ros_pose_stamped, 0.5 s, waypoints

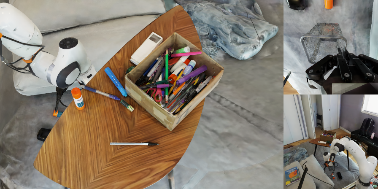R 576 173 -339, 18 -15 -97, 14 98 -12, 6. Camera 726 -559 1106, 3 45 -89, 100 -6 0
pose: {position: {x: 0.5759, y: 0.1733, z: -0.3394}, orientation: {x: 0.065, y: 0.991, z: -0.068, w: 0.096}}
gripper: {position: 0.0056}

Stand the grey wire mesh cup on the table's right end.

pose: {position: {x: 0.4770, y: 0.0836, z: -0.1417}, orientation: {x: 0.162, y: 0.975, z: -0.086, w: 0.122}}
gripper: {position: 0.0000}
